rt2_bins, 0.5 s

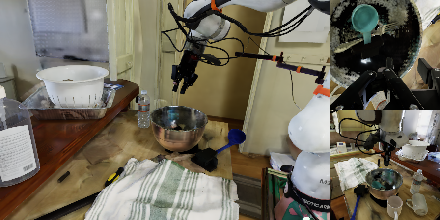R 492 -193 261, 15 37 -92, 48 78 39, 38. Camera 218 630 539, 34 -85 -39, -92 -39 5

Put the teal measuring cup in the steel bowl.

1 128 128 128 128 128 128 140
